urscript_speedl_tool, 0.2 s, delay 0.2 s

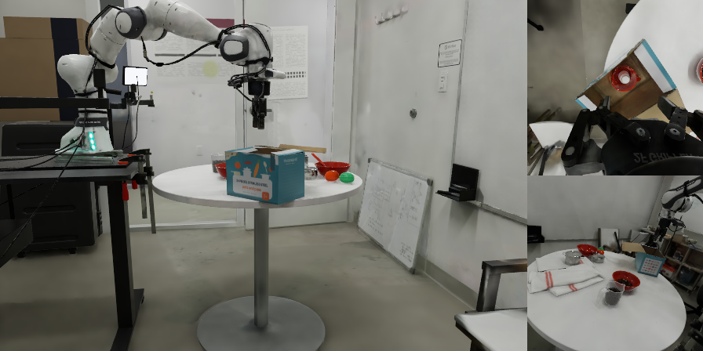R -18 84 1381, -3 100 1, -20 -1 98, 84. Camera 321, 0 18 98, 100 0 0

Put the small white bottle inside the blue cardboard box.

speedl(in_tool([0.002, -0.002, -0.001, 0.00, 0.00, 0.00]), a=5)
rq_move(0)
